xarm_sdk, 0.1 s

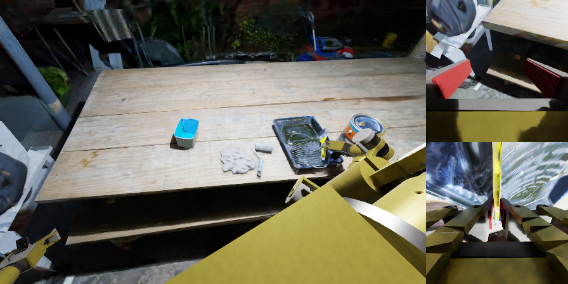R 344 -827 78, 59 -35 -73, 70 68 24, 10. L 560 425 52, 73 2 -68, 0 -100 -3, 83. Base. Head -30 48. Camera 54 -33 859, 57 -31 -76, -48 -88 0
right.set_servo_cartesian([344.0, -827.5, 78.5, 161.8, 40.3, 122.2])
right.set_gripper_position(104)
left.set_servo_cartesian([559.9, 425.4, 51.7, -177.4, -46.8, -1.8])
left.set_gripper_position(850)
base.move(0.0, 0.0, 0.0)
head.move(-29.8, 47.9)

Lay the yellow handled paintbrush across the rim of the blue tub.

right.set_servo_cartesian([344.7, -827.3, 83.0, 161.9, 40.5, 122.2])
right.set_gripper_position(15)
left.set_servo_cartesian([559.9, 425.4, 51.7, -177.4, -46.7, -1.8])
base.move(0.0, -0.1, 0.0)
